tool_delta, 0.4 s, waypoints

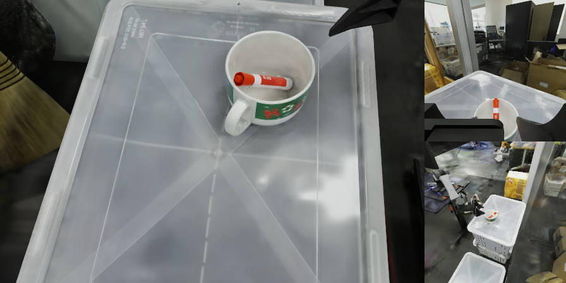R 132 376 371, -86 12 -50, -50 3 87, 68. Camera 529, 0 89 45, 100 0 0

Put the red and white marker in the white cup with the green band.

R502500500500499499506
